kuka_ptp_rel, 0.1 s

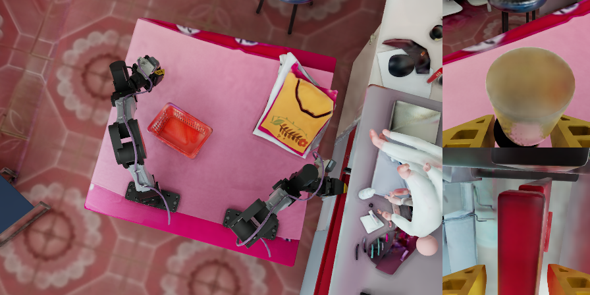R joints -33 75 19 34 46 -75, 195 -462 131, 14 -96 -25, 5 -25 97, 37. L joints 29 111 64 4 51 34, 461 294 104, 78 -46 -43, -50 -87 1, 33. Camera -100 -104 1957, 18 5 -98, 27 -96 0

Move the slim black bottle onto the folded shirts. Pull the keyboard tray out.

R: GRIP(24.3)
L: PTP_REL {A1 -0.01, A2 0.00, A3 0.00, A4 0.00, A5 0.00, A6 -0.14}
L: GRIP(19.8)
